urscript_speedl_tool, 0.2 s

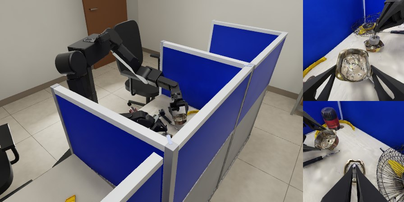R 79 809 892, 82 57 7, 9 -1 -100, 7. L 180 822 1033, 7 39 -92, -97 23 3, 83. Camera 912, 0 56 83, 100 0 0

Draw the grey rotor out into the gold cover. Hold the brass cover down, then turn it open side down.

speedl(in_tool([-0.016, 0.001, 0.013, 0.00, 0.00, 0.00]), a=5) # right
rq_move(255) # right
speedl(in_tool([0.000, 0.000, 0.000, 0.00, 0.00, 0.00]), a=5) # left
rq_move(90) # left
